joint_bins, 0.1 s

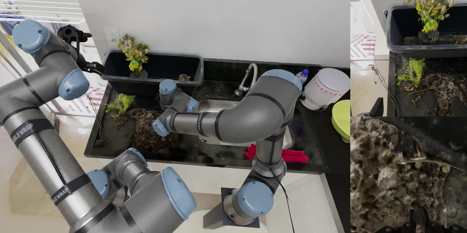R joints -35 -112 -112 -46 90 25, 418 61 27, 0 0 -100, 50 -87 0, 12. L joints -45 -52 -109 -86 70 42, 372 359 443, 50 2 -86, -2 -100 -3, 88. Camera -159 -3 993, 54 3 -84, 7 -100 1

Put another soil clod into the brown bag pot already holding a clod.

128 128 128 128 128 128 31 128 128 128 128 128 128 255
